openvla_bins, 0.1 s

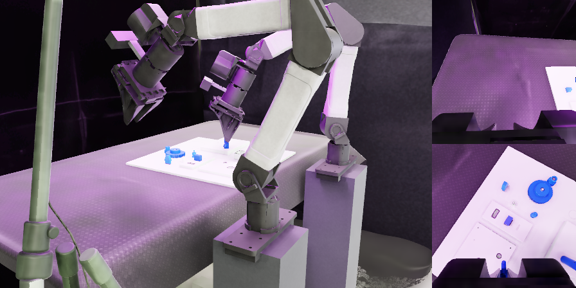R 37 -18 1235, -46 86 22, 1 -24 97, 10. L -182 -55 935, -63 54 56, 53 -23 82, 28. Camera 382, 0 -97 -25

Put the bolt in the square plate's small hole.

128 132 127 127 128 127 0 128 128 128 128 128 128 94
